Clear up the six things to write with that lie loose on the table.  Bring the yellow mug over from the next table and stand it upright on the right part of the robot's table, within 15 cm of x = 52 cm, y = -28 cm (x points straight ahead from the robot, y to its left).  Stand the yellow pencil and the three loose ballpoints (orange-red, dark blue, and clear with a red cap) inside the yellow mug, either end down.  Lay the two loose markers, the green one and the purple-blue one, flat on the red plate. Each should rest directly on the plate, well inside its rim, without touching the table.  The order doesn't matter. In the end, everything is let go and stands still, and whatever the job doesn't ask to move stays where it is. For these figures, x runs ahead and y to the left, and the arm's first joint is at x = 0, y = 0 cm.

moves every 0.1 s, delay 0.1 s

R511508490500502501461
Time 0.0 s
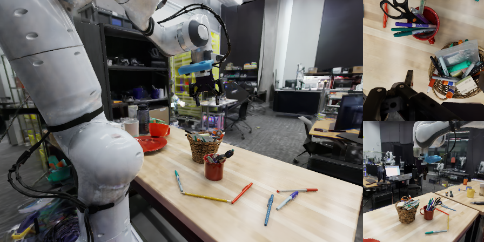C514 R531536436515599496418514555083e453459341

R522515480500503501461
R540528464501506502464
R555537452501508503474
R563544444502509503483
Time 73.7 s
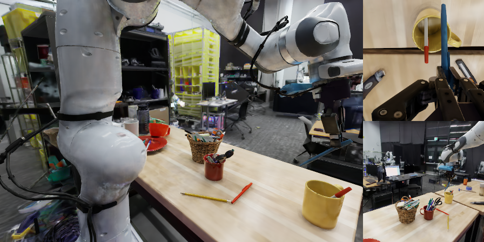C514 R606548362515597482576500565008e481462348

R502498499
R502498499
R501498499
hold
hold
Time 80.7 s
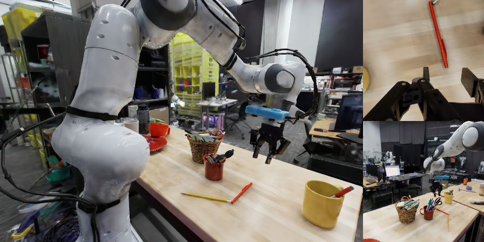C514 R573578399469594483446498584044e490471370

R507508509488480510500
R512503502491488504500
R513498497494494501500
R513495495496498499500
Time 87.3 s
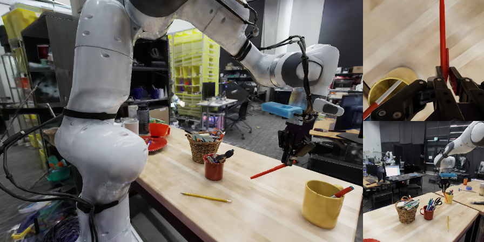C514 R588569380485599498497502600011e486465357

R523461467498544482490
R523462466496544482490
R524462465494543483490
R523465467492541485490
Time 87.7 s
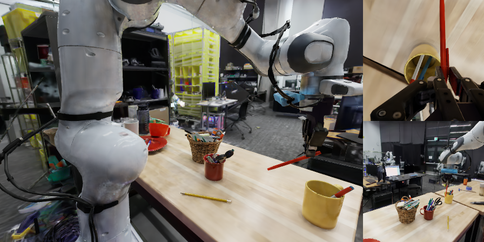C514 R597558370504600497540501592011e481462349

R522467468492538487490
R519474475492530490490
R516479480493524492490
R510487487495515495490
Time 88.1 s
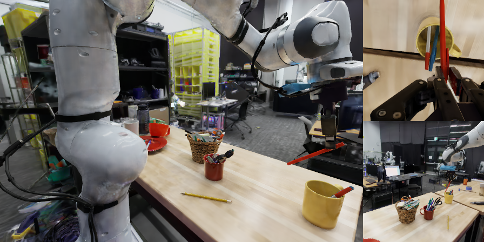C514 R604549362514598487569500573011e479461345

R505493491497510498490
R502496493498506500490
R502497494498504500490
R501497494497503500490
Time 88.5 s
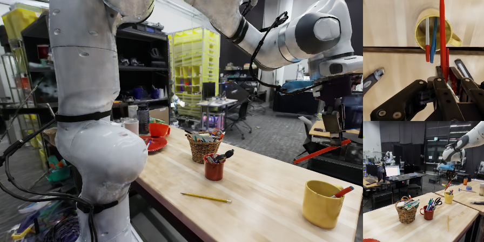C514 R605547360516597484574498567011e479461345

R501498494497503500490
R501498496498503501490
R500499497
hold
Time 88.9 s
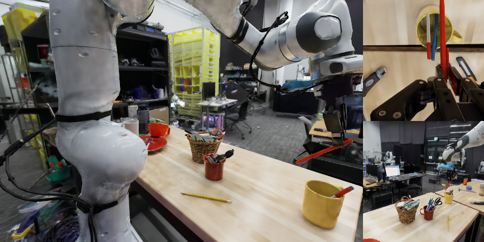C514 R606546359516597483576499565011e479461346

hold
hold
hold
hold
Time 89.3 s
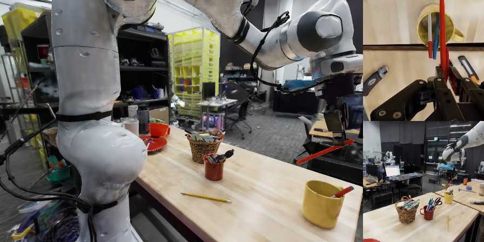C514 R606546359515597482576500565011e479461346

hold
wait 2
R501499498496500496490
R503498496491500492490
R504499494485499487490
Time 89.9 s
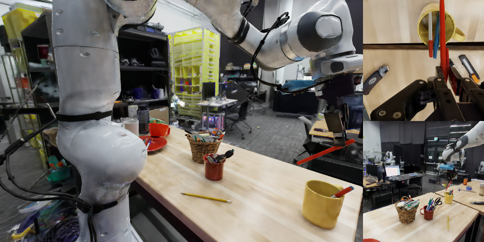C514 R606546358516596479577501564011e479461346

R504501496483498483490
R499509500483498481490
R495515504483497481490
R489531510487496484490
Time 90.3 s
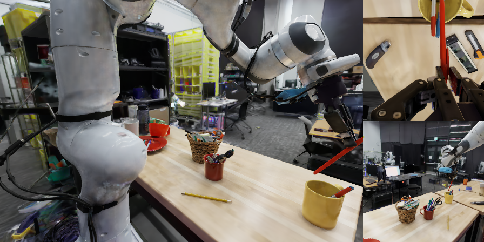C514 R609545354529586458578504562011e479461347

R485545515490496487490
R483553516495496491490
R485555515498496494490
R489548513500497497490
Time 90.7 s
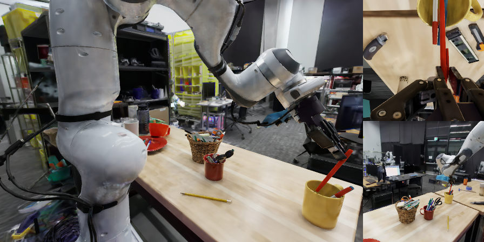C514 R607556357540575448578502563011e478461348

R493540511501497498490
R495531510502497499490
R496525509502497499490
R496517508502497499490
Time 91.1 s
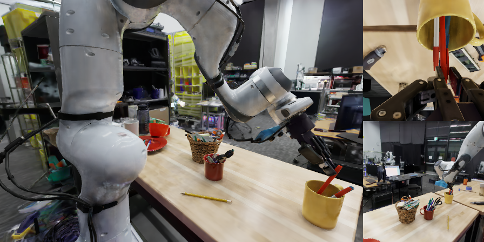C514 R605567358541574447578501562011e481462352

R497511507502497500490
R497507506502496500490
R497505506502496500490
R497505506502496500490
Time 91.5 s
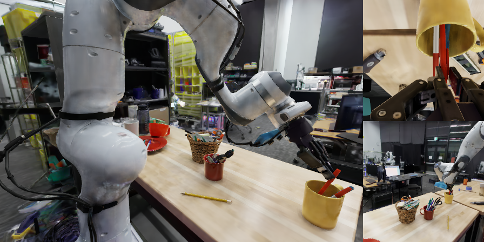C514 R605569359541573446578501562011e482463353

R497505506502496500490
R496505504502497500490
R496503502
R497501500
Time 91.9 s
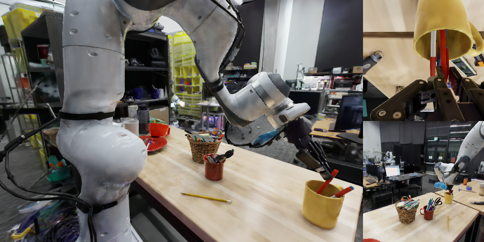C514 R605571360543574448576501565011e482463353

R497499499
R498497500
R498497500
R498497501
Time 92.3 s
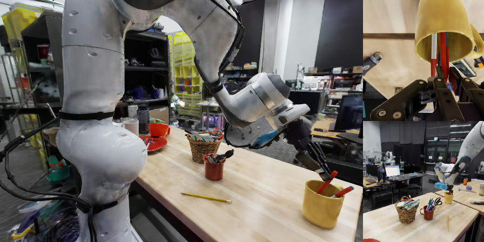C514 R604571360543574449576500565011e482463353

hold
hold
hold
hold
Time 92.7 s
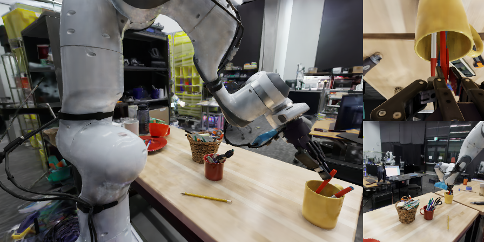C514 R604570360544575450576500565011e481463352

hold
R500501499499501500515
R500501499499501500515
R500501499499500500515
R500500499499500500507
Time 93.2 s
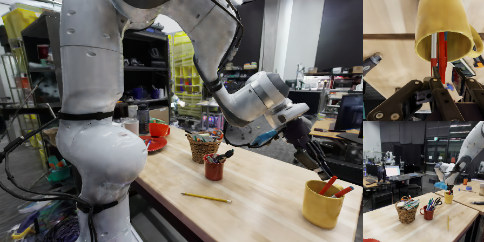C514 R604571360544575450576500565023e481463352

hold
hold
hold
hold
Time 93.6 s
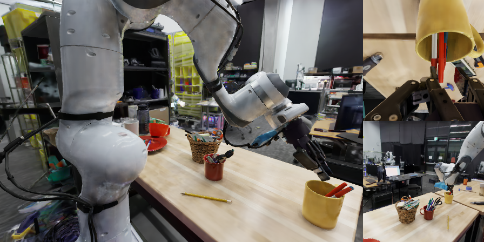C514 R604571360543574449576500565027e481462352

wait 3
R496487507
R491475513
R481466519503498503518
R472461523507496505518
R459475520515491513515
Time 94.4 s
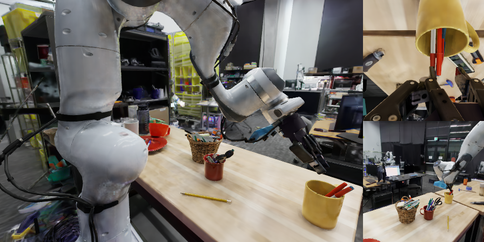C514 R602565363544574449576500565033e478461349

R448492515521487520506
R440506509525483526500
R436513508527481529500
R437516510528480530500
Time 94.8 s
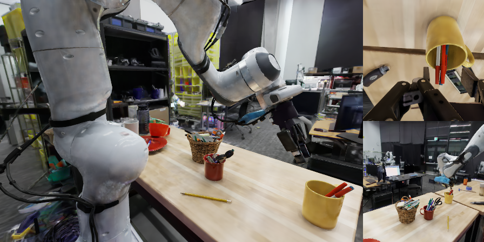C514 R589562367532588466569503572044e470459338

R438516513528479530500
R438515514526479531500
R439513515525479532500
R441511516524480533500
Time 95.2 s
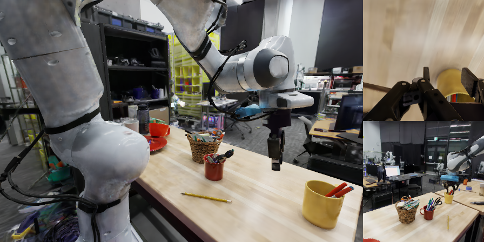C514 R570568369504600492554505584044e466460327

R443510515522481533500
R452507514519483530500
R461505512516484528500
R477503509511488521500
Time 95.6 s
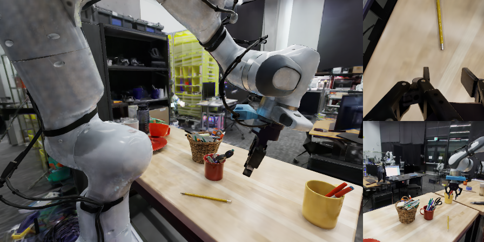C514 R550573372468594510536503593044e469461324

R489502507507491515500
R502501505504495507500
R508499504502498503500
R512497504
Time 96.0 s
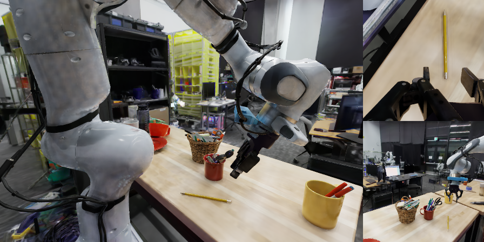C514 R542574373452587512527502596044e473461329

R512496503
R512495503503501499500
R512496503503501499500
R510496502
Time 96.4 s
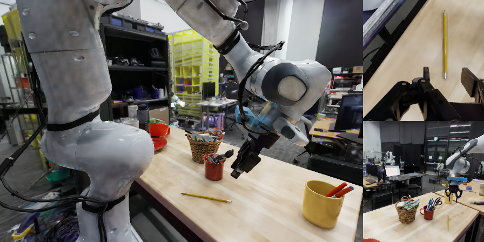C514 R543574373451586512527502596044e474460332

R507498502
R503500501
hold
hold
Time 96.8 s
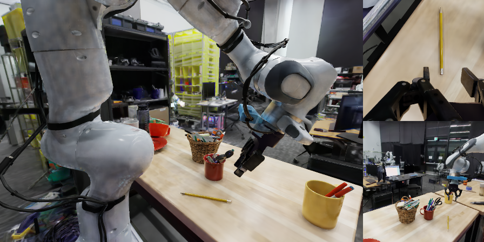C514 R545573374452587514527500596044e475460333

hold
hold
hold
R493516505
R487532510
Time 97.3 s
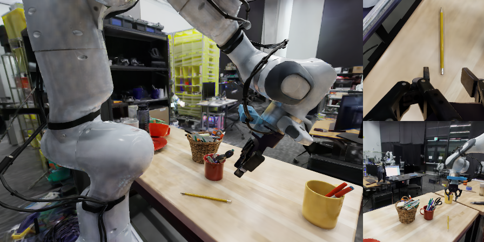C514 R545574374452586513527500596044e475460335

R480554515
R476571518
R479573514498501498494
R483570509497500498494
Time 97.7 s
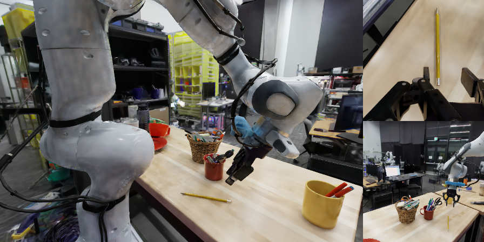C514 R539586379451585516528498596043e477461341

R491555502497500498494
R497542499498500498500
R501527496498500498500
R502516496
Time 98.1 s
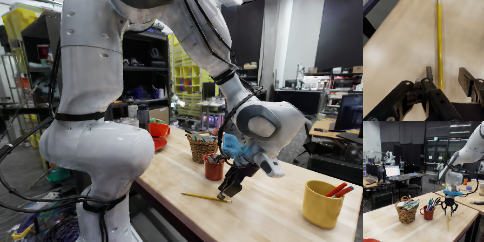C514 R535600381450585515528500596037e480463354

R503509497
R504505499
R504504499
R504503499
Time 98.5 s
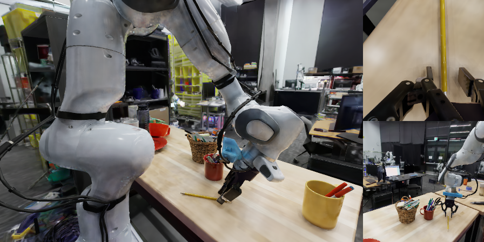C514 R535603381450586514527501596037e481464358

R502503499
R500503498
R499502498
R498502498
